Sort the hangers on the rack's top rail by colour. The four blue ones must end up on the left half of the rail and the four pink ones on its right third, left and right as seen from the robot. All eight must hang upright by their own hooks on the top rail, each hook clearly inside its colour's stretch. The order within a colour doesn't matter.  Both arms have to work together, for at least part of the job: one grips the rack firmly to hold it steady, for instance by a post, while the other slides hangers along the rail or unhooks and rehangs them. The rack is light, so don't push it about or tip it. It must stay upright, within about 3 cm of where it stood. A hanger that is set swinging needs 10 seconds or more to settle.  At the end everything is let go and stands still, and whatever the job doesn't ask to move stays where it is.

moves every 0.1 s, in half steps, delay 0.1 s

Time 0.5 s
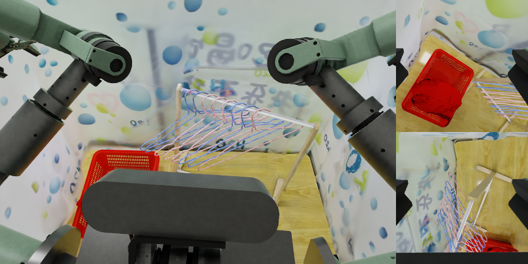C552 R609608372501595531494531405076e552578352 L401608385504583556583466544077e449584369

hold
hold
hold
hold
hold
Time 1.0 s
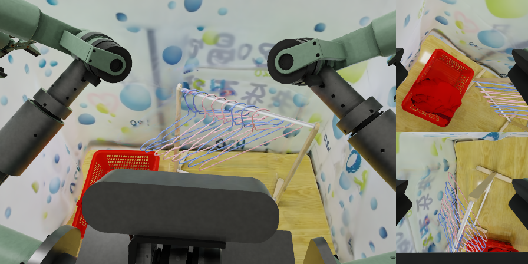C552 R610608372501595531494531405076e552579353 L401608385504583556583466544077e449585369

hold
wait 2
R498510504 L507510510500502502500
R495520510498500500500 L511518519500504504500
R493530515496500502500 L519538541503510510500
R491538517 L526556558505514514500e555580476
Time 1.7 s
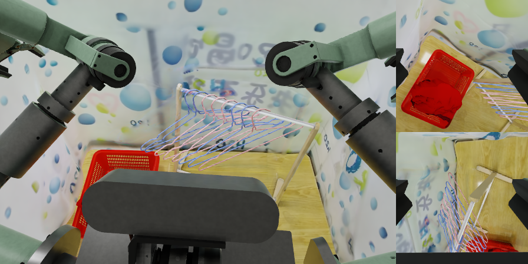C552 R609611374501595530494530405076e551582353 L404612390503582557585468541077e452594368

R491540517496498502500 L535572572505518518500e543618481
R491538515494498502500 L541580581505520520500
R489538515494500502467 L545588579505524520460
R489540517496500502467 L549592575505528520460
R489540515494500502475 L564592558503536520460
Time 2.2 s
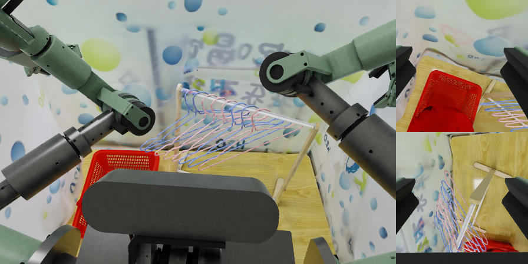C552 R606623379498597526494526404043e551592355 L417634413502578562597483518038e452632365

R487538513492502503495 L579594541501544520469
R485538513490504505506 L586588520501548516488
R483540511490504505500 L588582504499552514500
R483538509488506505500e490522495 L590574490499552512500
R480538507484508505500e492518495 L589568480497552510500
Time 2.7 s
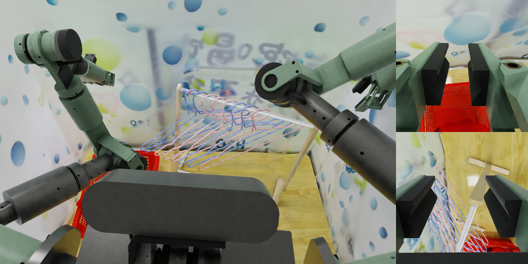C552 R601633382495599516487516402042e550601356 L441655416520579557596497472016e443660357

R476536506482510507500 L588562472497552508500
R474534504483514509500 L588556466496552506500
R474534502481514509500 L588554464494552506500
R474534500479514509500 L588554462494552506500
R472534500477516510500e498502498 L590554462496552506500e477530482
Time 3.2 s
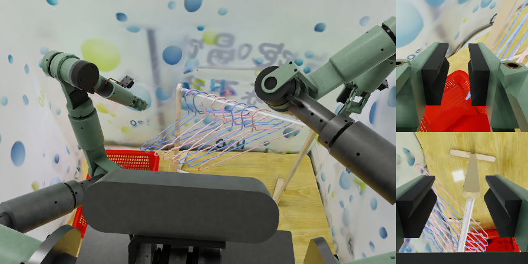C552 R595642382489599501475498403042e550605356 L463669408537583542574500433016e439671350

R472532500477516510500e496494496 L590554460494552506500e479526485
R476526500482512507500 L580548465494546506500
R482520501486510505500 L570542469496540504500
R490512501492506505500 L549528479498528502500
Re487476491 L529516488498516502500e471506510
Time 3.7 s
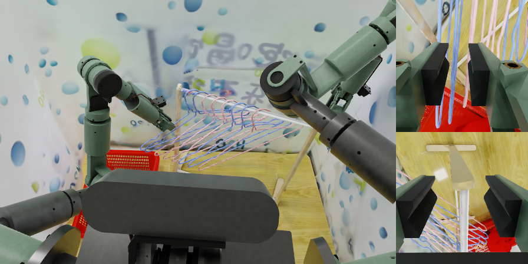C552 R589648382482598487465482408042e551606357 L483681400546586522542500409016e436675347

Re485474489 L514508493500508500500e471504514
L500504498
hold
hold
hold
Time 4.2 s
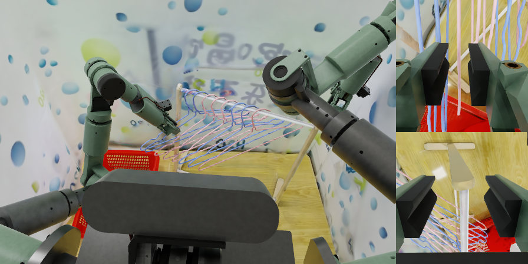C552 R589648382481597488465482408042e550604356 L485682398546586520539500408016e433677348

hold
R498508498 L504510500498498502500
R496516498 L506522498496496504500
R492530497502498502500 L508524497e470512502
R488542495500498504500e494540496 L508524497e458514507
R490542495e513572507 L508528501
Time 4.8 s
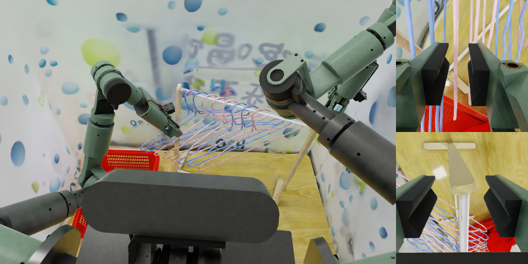C552 R587655381480597488465481408042e550610355 L487687398545587520540500409016e429678348

R492538497 L512530505
R496532496 L511522507e464506508
R498524496 L505516508e455502519
R498512498 L503518508
L506520504
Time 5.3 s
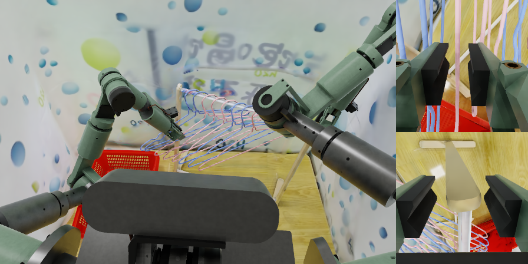C552 R586661381480597487466481408042e552622356 L488692400545587520540500409016e422680349

L506512502e469498512
L504506500e459494521
R500500500500500500460 L498504502502502502484
R500500500500500500460 L498500502502500502483
R500500500500500500470 L500500500500500500493
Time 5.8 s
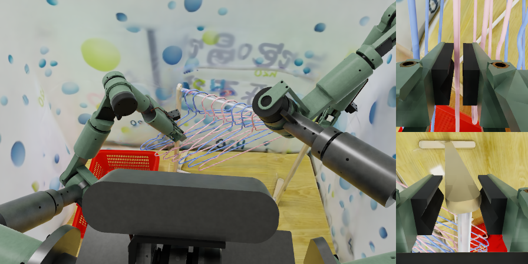C552 R586661381480597487466481408026e552623356 L490694400544588520540501408003e417680351

R500500500500500500474
R500500500500500500474
R500500500500500500474
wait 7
L510498501502502500497
L520496503504506500497
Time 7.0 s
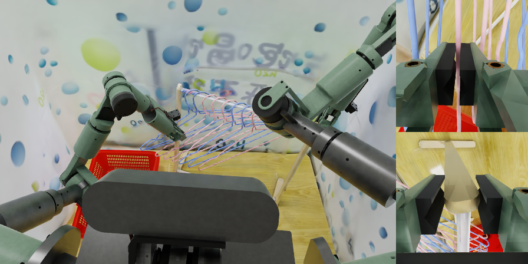C552 R586661381480597487466481408026e552623356 L490694400544587520539501408004e417679352

L528498504506508502497e487484519
L530500504506508502497e484482523
L524500502504508502497
L520502501502506502497
L508502493498498498497
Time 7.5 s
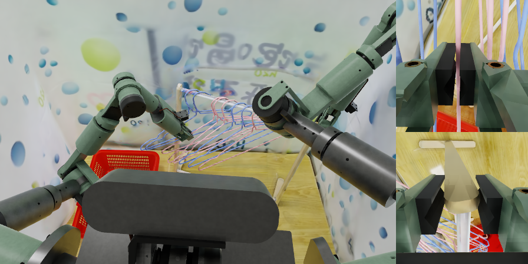C552 R586661381480597487466481408026e552623356 L497694401545587520533505406004e415677354

L493502488492492497497e475498510
L493502492494496498514e475494514
L496500500498500500508
L500500500500500500507
hold
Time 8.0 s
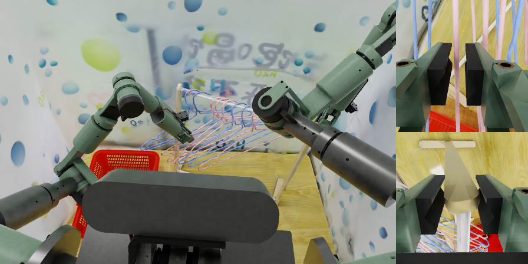C552 R586661381480597488466481408026e552623356 L496695399545587518536501407011e413676355

hold
hold
L494490496
L488480495
L482462493
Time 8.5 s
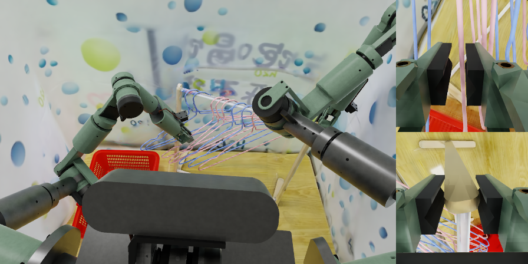C552 R586661381480597488466481408026e552623356 L495693398545587518535502406011e415674357

L477446489e492468533
L513456481493498515500e533442544
L544470475488496527500
L564480472490498527500
L565488478490498527500
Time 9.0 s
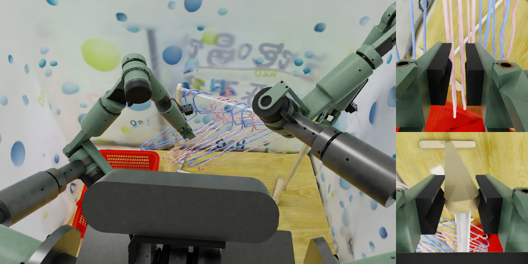C552 R586661381480597488466481408026e552623356 L500684394531594513538500408011e423662364

L547492483493498518505e549434521
L529494490497498510505e517452521
L512498497498500504505
L504498500
hold
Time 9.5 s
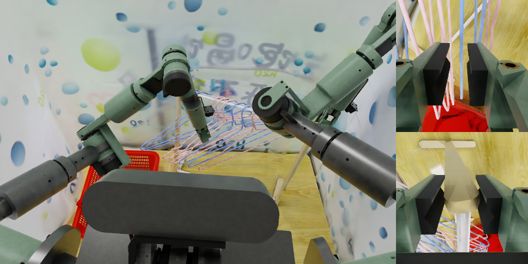C552 R586661381480597488466481408026e552623356 L507683391521597509539500408015e433650368

hold
hold
Le483482517
Le466464532
Le462456535
Le458448537
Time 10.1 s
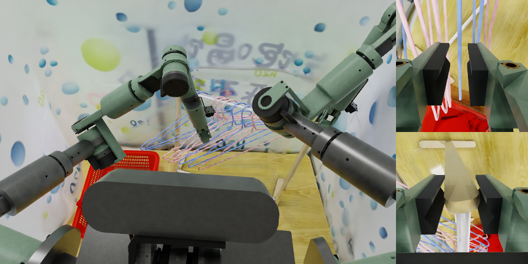C552 R586661381480597488466481408026e552623356 L508683391522597509539500408015e429646372

Le456440539
L496504498e454432539
L494506496e452424537
L494504498e454418535
L494506498e458414531
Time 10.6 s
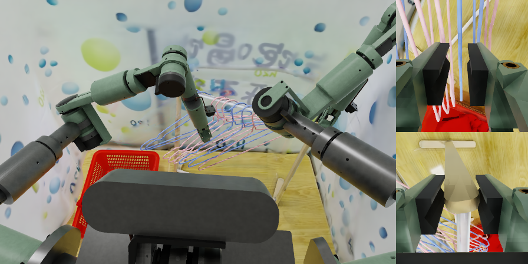C552 R586661381480597488466481408026e552623356 L508682391522597510538501407015e421635378

L492506499e466424524
L492506499
L494506498
L496504498
hold
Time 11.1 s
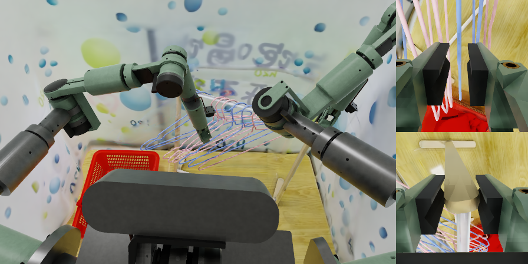C552 R586661381480597488466481408026e552623356 L507683391522597509539500408015e417627381

hold
hold
hold
hold
hold
